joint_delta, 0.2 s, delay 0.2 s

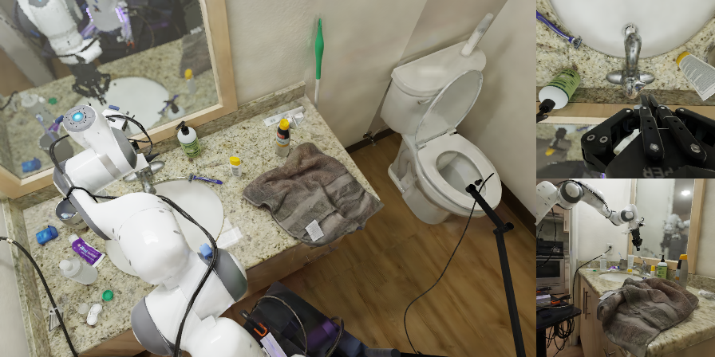R joints -16 34 -3 -74 -1 123 8, 254 747 213, 13 23 -97, -90 44 -1, 7. Camera 79 71 1151, 37 26 -89, 58 -81 0

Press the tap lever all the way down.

R493548501525506521504499
